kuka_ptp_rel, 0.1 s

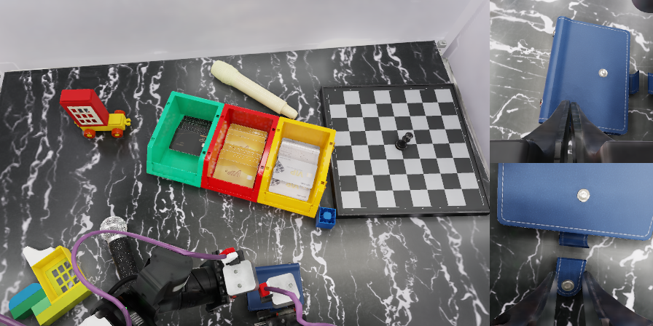R joints 78 85 40 -29 34 62, 126 -64 24, 60 10 -80, 17 -99 1, 20. L joints -45 91 31 30 32 16, 209 -17 61, 14 -89 -43, -99 -16 1, 0. Camera 133 -8 753, 40 -2 -91, -7 -100 -1

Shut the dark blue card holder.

R: PTP_REL {A1 0.35, A2 1.53, A3 1.35, A4 -2.29, A5 0.55, A6 3.72}
R: GRIP(17.5)
L: PTP_REL {A1 1.46, A2 1.33, A3 1.29, A4 -1.47, A5 3.52, A6 -1.85}
